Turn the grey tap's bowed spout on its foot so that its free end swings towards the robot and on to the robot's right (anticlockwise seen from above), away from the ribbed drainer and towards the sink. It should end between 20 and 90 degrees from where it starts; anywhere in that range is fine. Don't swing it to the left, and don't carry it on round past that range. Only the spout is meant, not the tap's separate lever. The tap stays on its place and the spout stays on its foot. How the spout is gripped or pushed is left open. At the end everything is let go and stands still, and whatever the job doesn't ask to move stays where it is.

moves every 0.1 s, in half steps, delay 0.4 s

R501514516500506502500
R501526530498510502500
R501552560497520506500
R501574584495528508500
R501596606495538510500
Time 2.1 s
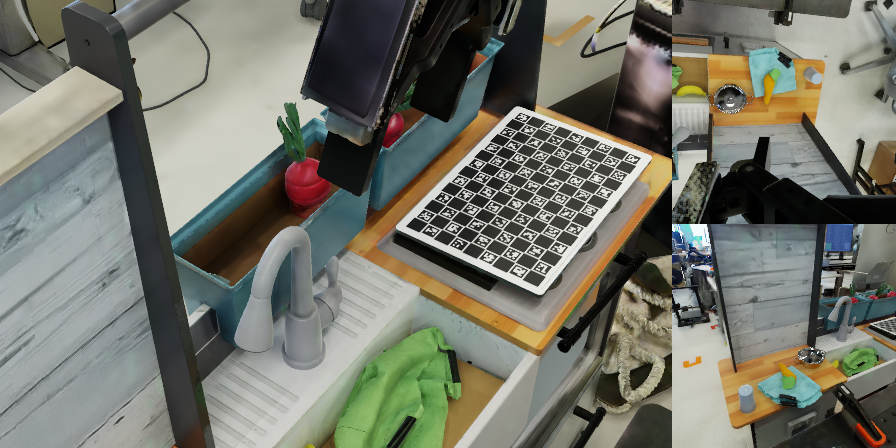C544 R498577336476596483453473416085e607515273

R500608618493542509500
R497614624491544511500
R495616624491546511500
R491618626493546511500
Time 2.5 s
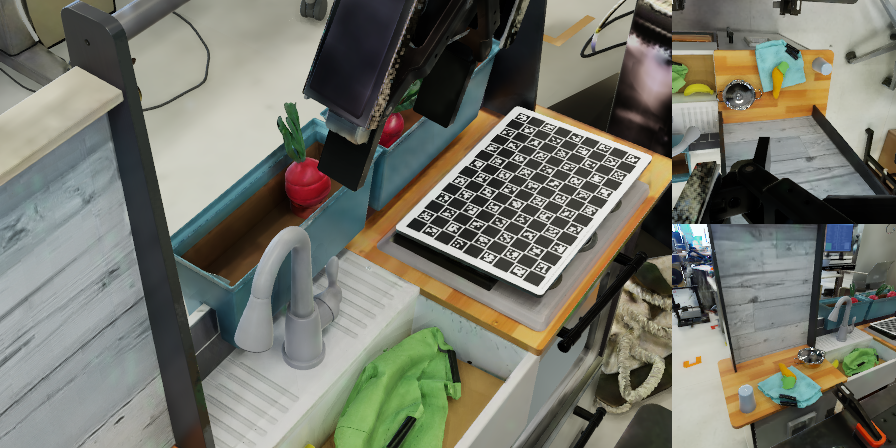C544 R499586346472595486445472422085e605515275

R489620626493544511500
R487622623493544509500
R487622625495542510500
R485626625495542510500
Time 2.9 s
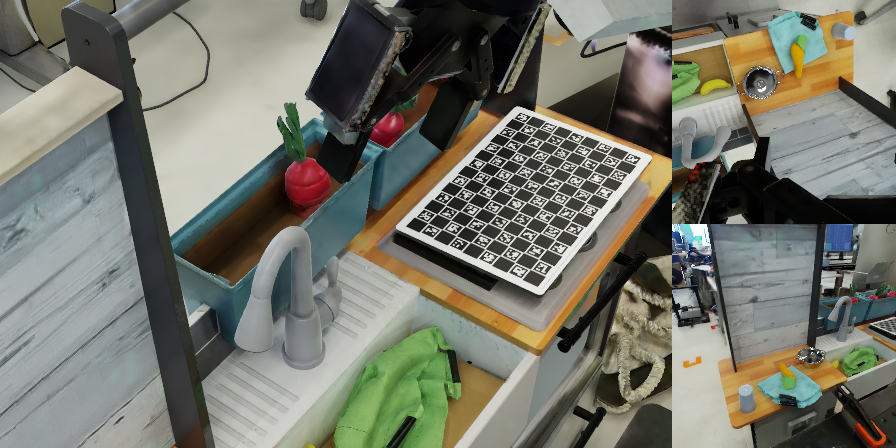C544 R499603364463593490430465437085e596513282

R481626627495542510500
R475628628495542510500
R469630630497540510500
R461636627497540510500
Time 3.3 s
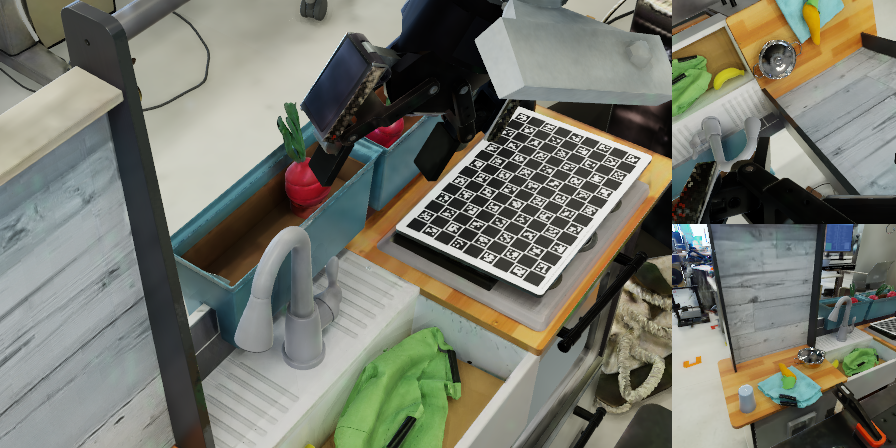C544 R498621381457590495420459457085e584514293

R457640623497540510500
R448644614497542510500
R439648607497542510500
R434640591499530508500
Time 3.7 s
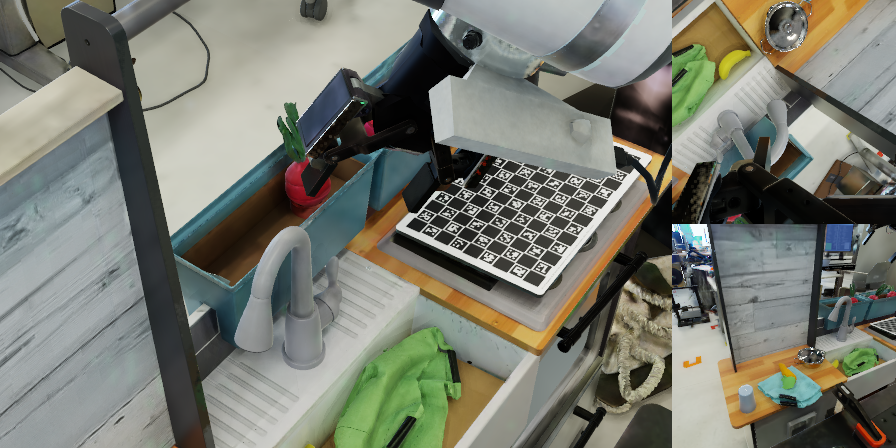C544 R495640396452587503415453477085e568519306

R431632580501520506500
R434614567504510504500
R439596559504506502500
R446574550504504502500
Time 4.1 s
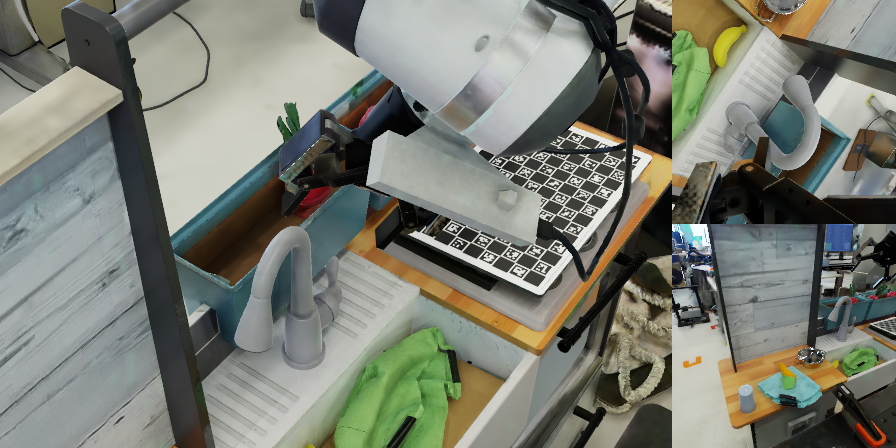C544 R488662408450586510414450497085e553531320

R452560542504502504500
R461542535504502504500
R471530532506502504500
R480514526506502504500
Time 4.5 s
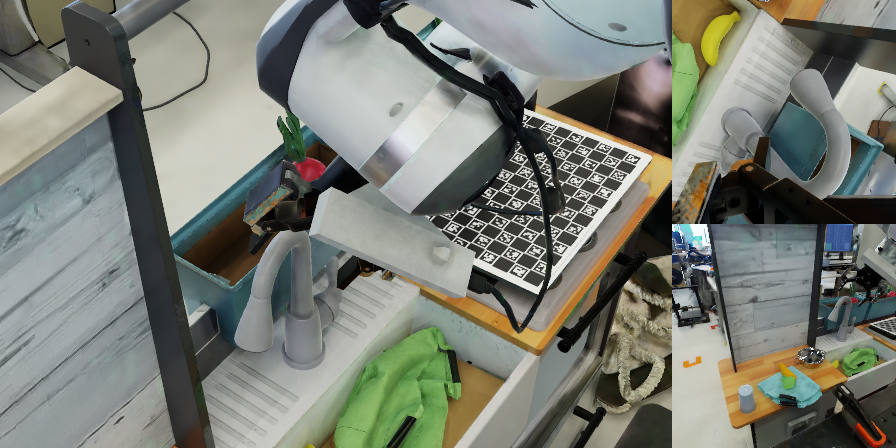C544 R481678413450586511413450501085e544544328

R486504523504502504500
R492496519
R494494518
R495494516
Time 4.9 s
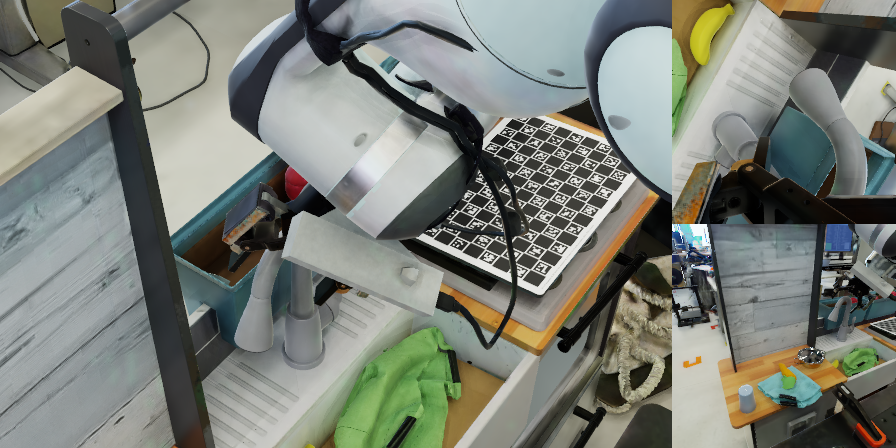C544 R476685415450586512414450501085e540550331

R495494514
R495496512
R497500508
R498502504
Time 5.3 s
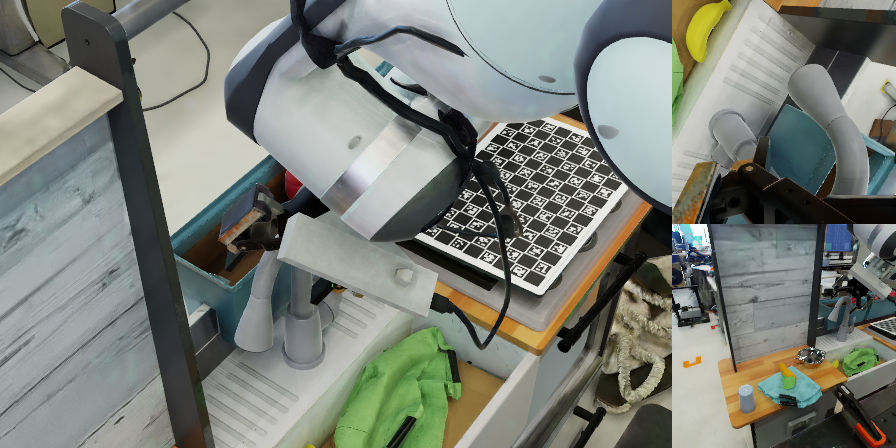C544 R476685416450586512414449501085e540551332

hold
hold
hold
hold
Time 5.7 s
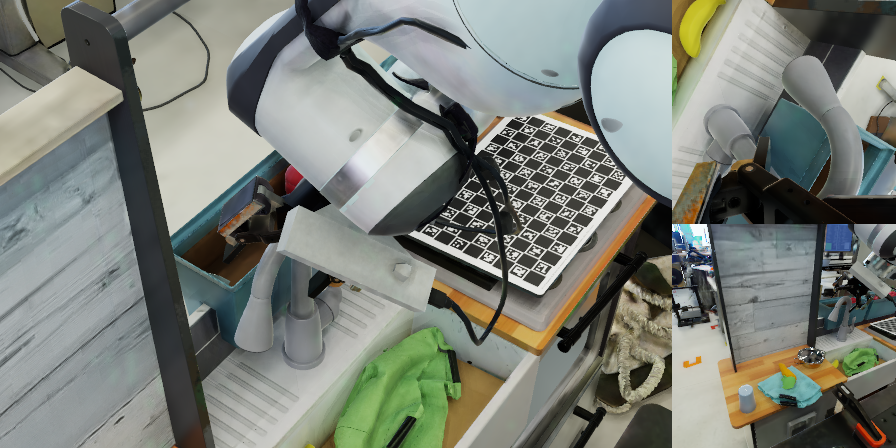C544 R475684418449585513415448501085e540551333

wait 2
R508506499
R514512499
R524520498
R530526499
R537526495
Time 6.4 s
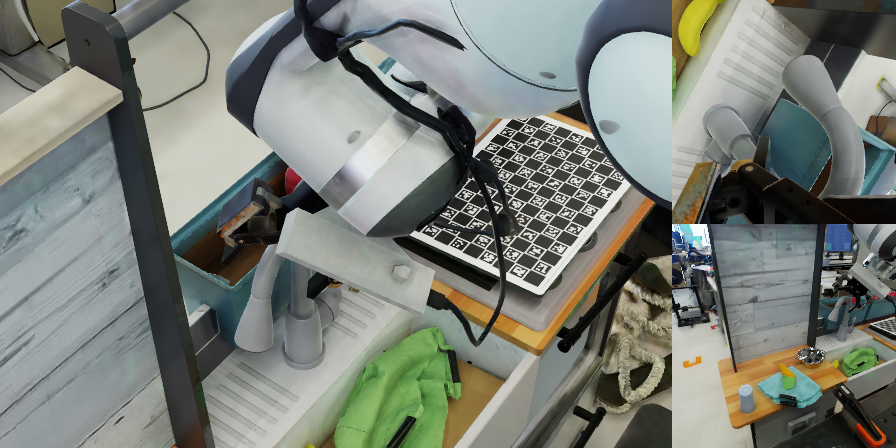C544 R475685418449585513415448501085e540552333

R539522489
R541512485
R542504481
R546498482
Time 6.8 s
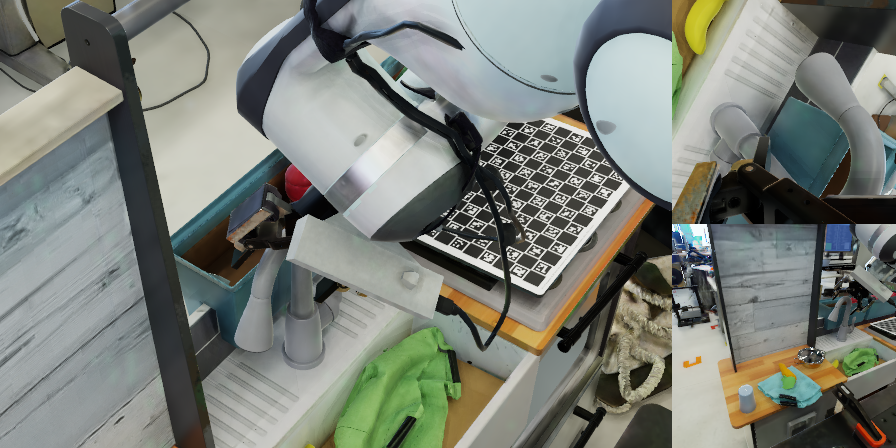C544 R478688419449585514415448501085e541553334

R552492482
R551486486
R549482488
R541480489
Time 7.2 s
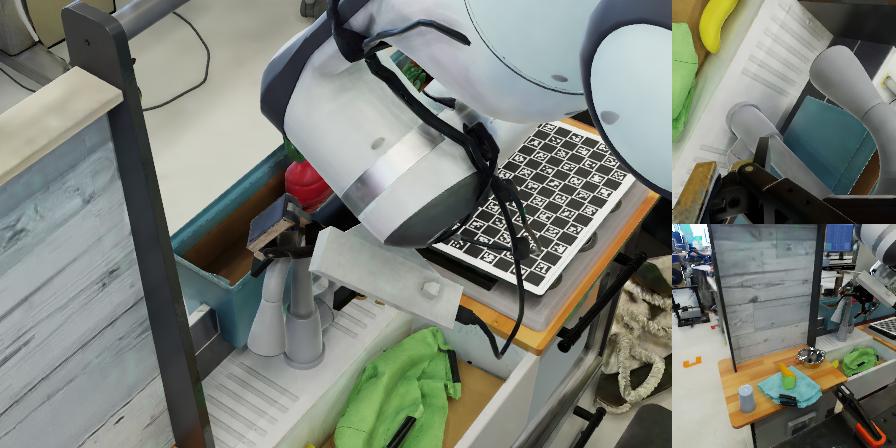C544 R483690418449585514415448501085e542553336

R535480489
R525480486
R517480483
R511482483
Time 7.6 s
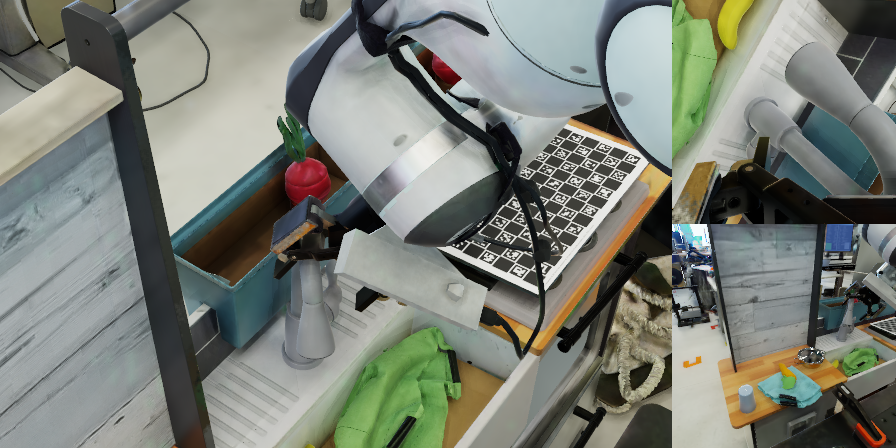C544 R488691419449585515414449501085e544552337

R510482481
R509482483
R507486487
R505492492
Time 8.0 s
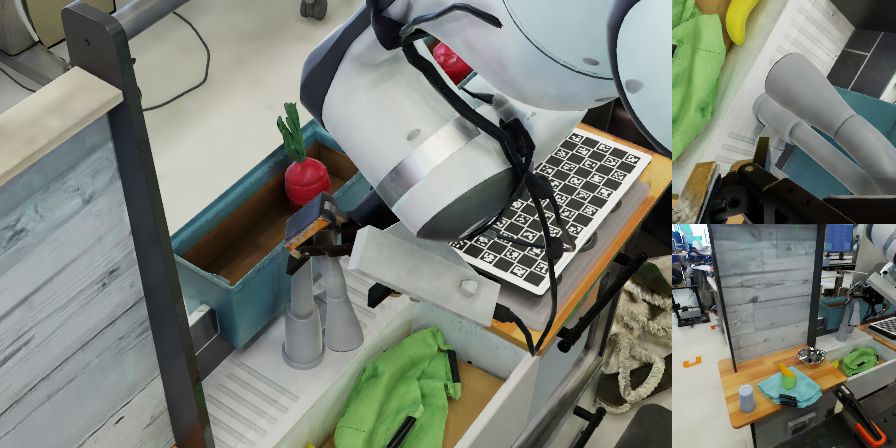C544 R490690420450585515414449501085e545551337

R500498496
hold
R498506502
R498506502
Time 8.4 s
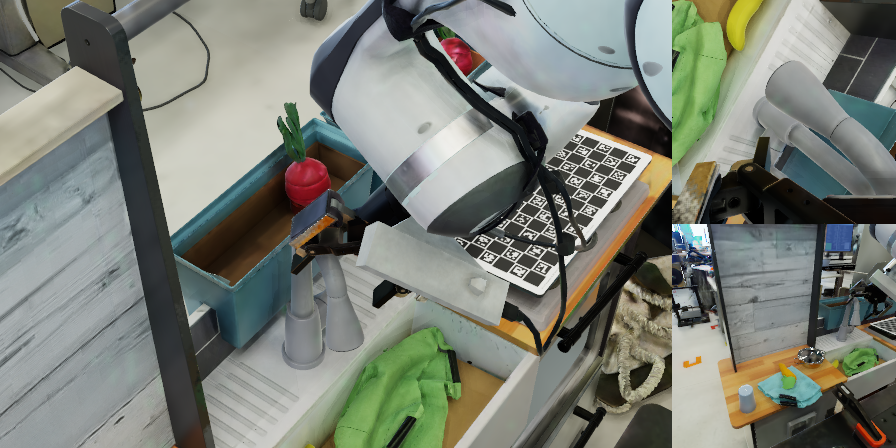C544 R491688418449585514415448501085e546549336

R498506504
R498506504
R498506504
R498506504
R498506504
R498506504
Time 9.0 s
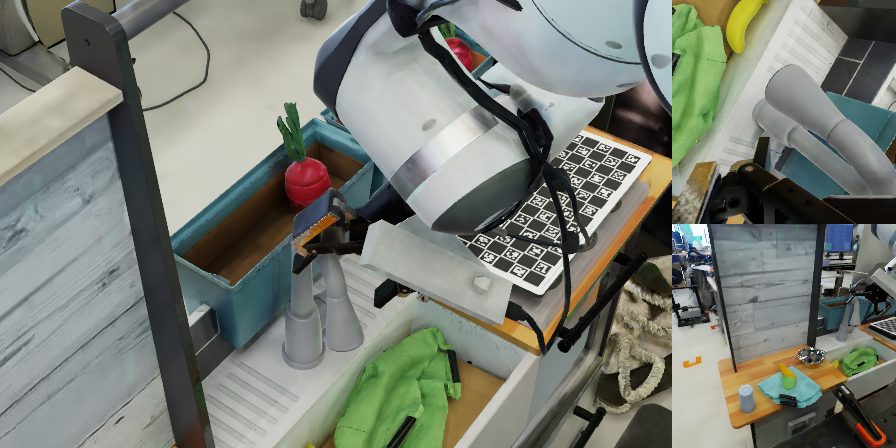C544 R492687417448585513415448501085e546549335

R500488502
R500470500
R518434496
R535400489
R554374479
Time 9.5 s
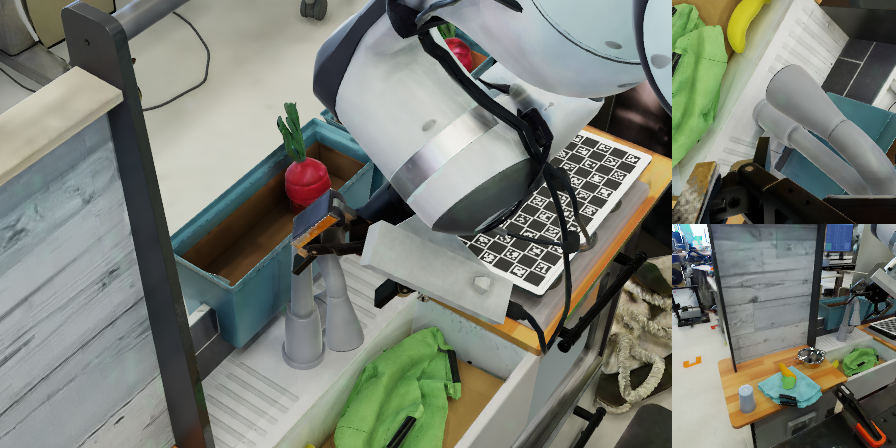C544 R492688417449585513414448500085e546548335

R567362468
R564376459
R558396457
R538434459
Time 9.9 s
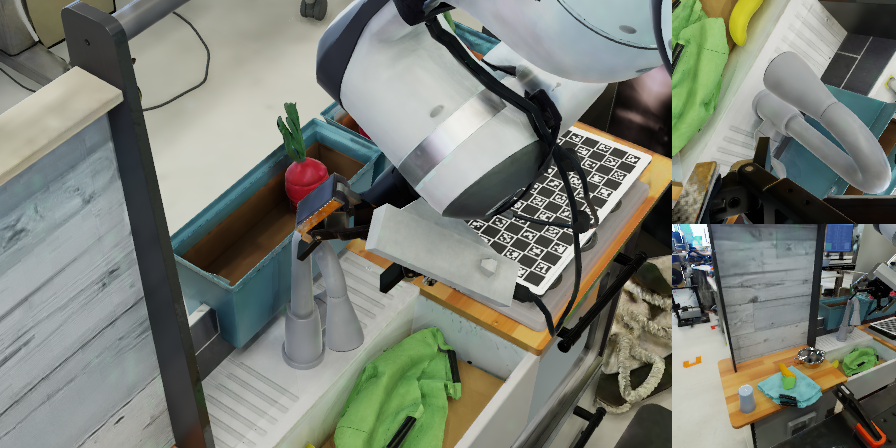C544 R495680419450585514414449499085e549544333

R521462464
R511482471
R504492478
R503492484
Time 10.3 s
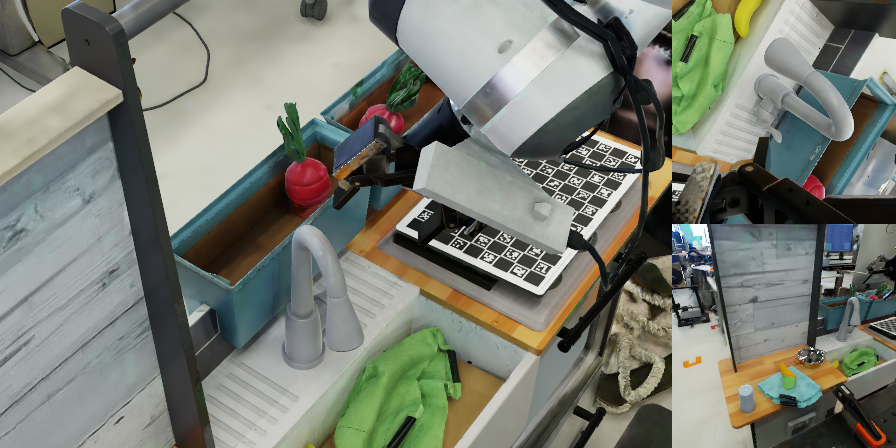C544 R503665418449585514414448499085e556534327

R503490486
R503488490
R503488492
R500490496
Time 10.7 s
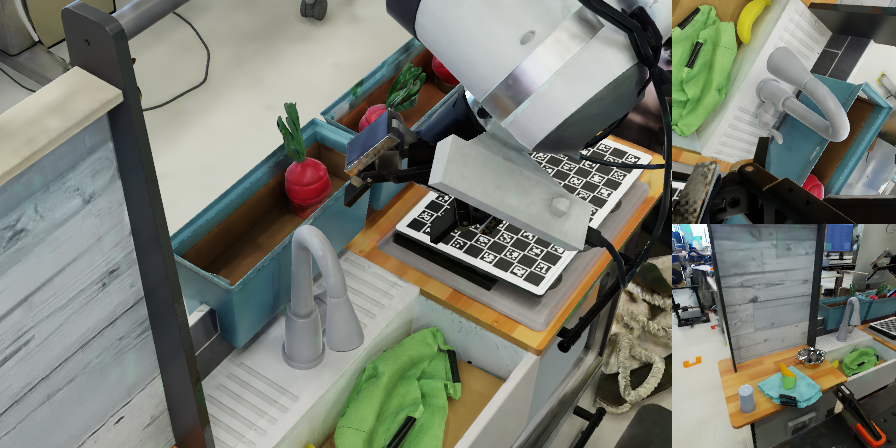C544 R504664415449585513414449500085e558531324

R500494498
hold
hold
R500504502
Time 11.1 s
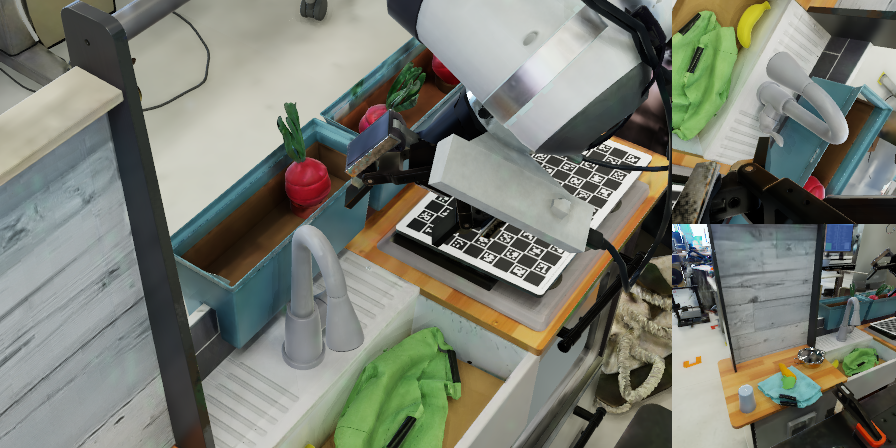C544 R504663414449585513414448501085e558530323

R500504502
R500504502
R500504502
R500504502
R500504502
R500504502
R500504502
R500504502
R500504502
R500504502
R500504502
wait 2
R498500504
R498498504
R498498504
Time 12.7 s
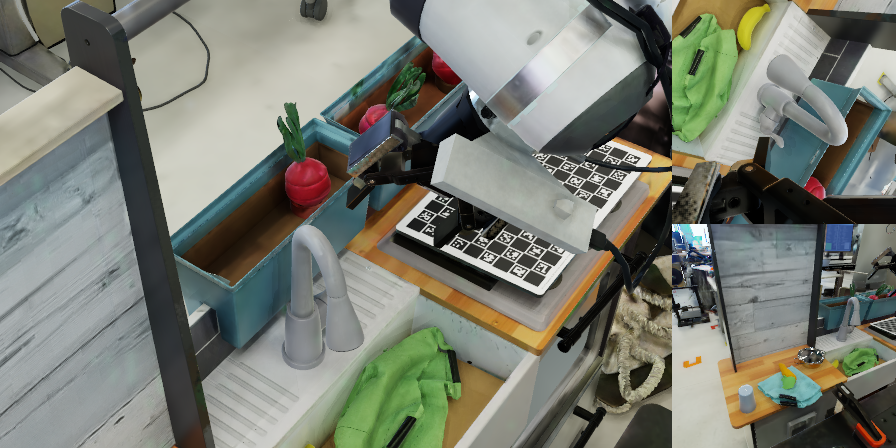C544 R504663414449585513414448501085e558530323

done
